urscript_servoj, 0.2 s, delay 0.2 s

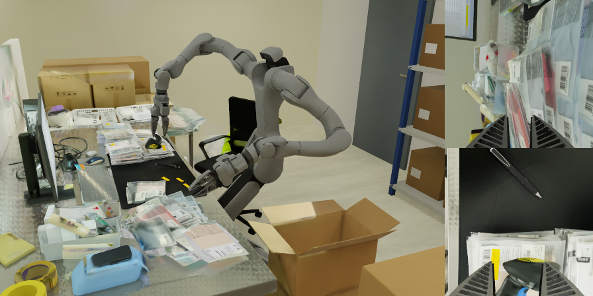R joints 58 -63 -159 -116 20 -32 59, 214 -393 151, 8 -12 -99, 99 8 7, 54. L joints 131 29 -16 -142 57 15 -31, 227 334 136, 90 -1 -44, -44 -6 -90, 24. Base. Camera 615 1715 841, -33 -88 -34, -94 35 0
servoj([1.0076, -1.1046, -2.7822, -2.0175, 0.3503, -0.5571, 1.0227]) # right
rq_move(141) # right
servoj([2.2935, 0.5031, -0.2851, -2.4825, 0.9875, 0.2584, -0.5382]) # left
rq_move(203) # left
set_base([0.000, 0.000, 0.0000])

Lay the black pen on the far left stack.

servoj([0.9443, -1.0570, -2.7528, -2.1529, 0.1941, -0.5282, 0.9980]) # right
rq_move(139) # right
rq_move(201) # left
set_base([0.000, 0.000, 0.0001])
